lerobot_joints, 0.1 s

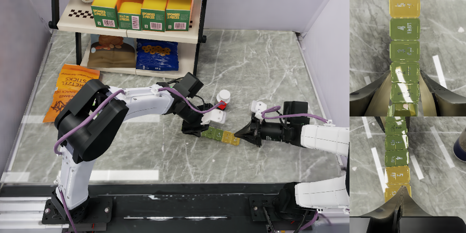R joints -7 86 23 -2 -63 -57, 239 -197 44, 29 87 -41, 94 -34 -6, 0. L joints -46 122 78 -21 38 51, 262 -79 29, -21 -69 -70, -96 28 1, 41. Camera -52 32 755, 45 -2 -89, -1 -100 2
{"right_j1.pos": -7.1, "right_j2.pos": 85.8, "right_j3.pos": 22.7, "right_j4.pos": -1.9, "right_j5.pos": -63.2, "right_j6.pos": -56.8, "right_grip.pos": 0, "left_j1.pos": -46.4, "left_j2.pos": 121.5, "left_j3.pos": 78.3, "left_j4.pos": -21.5, "left_j5.pos": 38.3, "left_j6.pos": 51.1, "left_grip.pos": 47}

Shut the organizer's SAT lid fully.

{"right_j1.pos": -6.6, "right_j2.pos": 83.5, "right_j3.pos": 22.9, "right_j4.pos": -9.4, "right_j5.pos": -59.4, "right_j6.pos": -57.3, "right_grip.pos": 0, "left_j1.pos": -46.4, "left_j2.pos": 121.5, "left_j3.pos": 78.3, "left_j4.pos": -21.5, "left_j5.pos": 38.3, "left_j6.pos": 51.2, "left_grip.pos": 0}
